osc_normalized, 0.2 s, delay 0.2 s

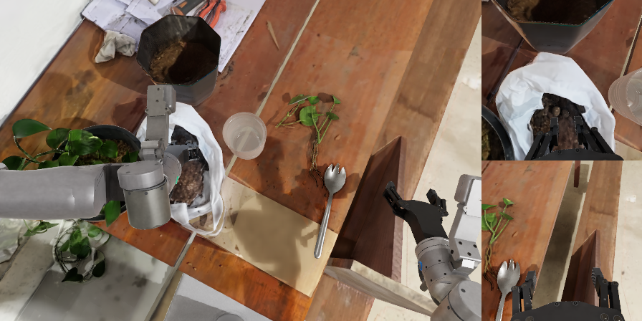R 464 -211 127, 78 16 -60, 18 -98 -3, 72. L 397 245 111, 56 17 -81, 37 -93 6, 23. Camera 217 48 769, 28 10 -95, 36 -93 0

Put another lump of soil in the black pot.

[0.000, 0.000, 0.000, 0.000, 0.000, 0.000, -1.00, -0.008, 0.010, -0.036, 0.029, -0.030, 0.030, 0.38]
